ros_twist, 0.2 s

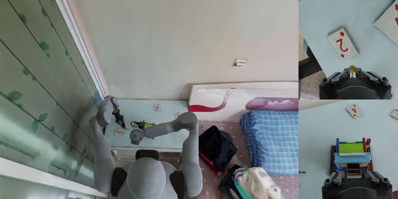R 434 52 126, 48 -14 -87, -27 -96 1, 31. L 500 247 46, -42 -35 -84, 90 -28 -33, 13. Camera -103 -24 1396, 56 3 -83, 3 -100 -2

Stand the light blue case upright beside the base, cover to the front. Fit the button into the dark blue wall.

right_twist: {linear: {x: 0.003, y: 0.000, z: -0.017}, angular: {x: 0.00, y: 0.00, z: 0.00}}
right_gripper: {position: 0.016}
left_twist: {linear: {x: 0.000, y: 0.000, z: 0.000}, angular: {x: 0.00, y: 0.00, z: 0.00}}
left_gripper: {position: 0.000}
